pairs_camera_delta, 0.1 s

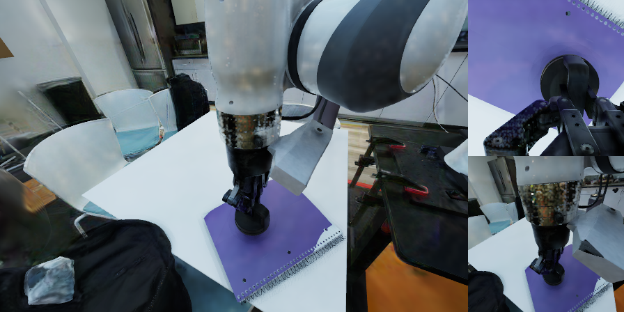R 37 104 353, 9 81 58, -58 52 -63, 20. Camera 400, -7 -81 -59

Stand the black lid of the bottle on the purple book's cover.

position x=-2 y=+22 z=+14 rotation rx=+0.2 ry=-1.0 rz=+0.2 grip=-20
